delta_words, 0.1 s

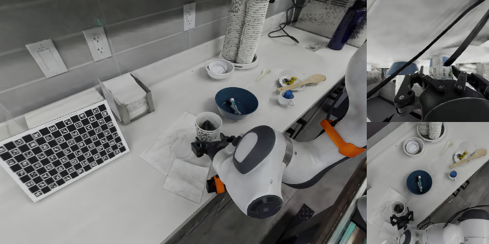R 93 528 405, -17 48 86, -98 0 -20, 87. Camera 567, 0 74 67, 100 0 0

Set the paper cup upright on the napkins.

R left 14 down 13 away 12 tipnear 1 ccw 2 open 1
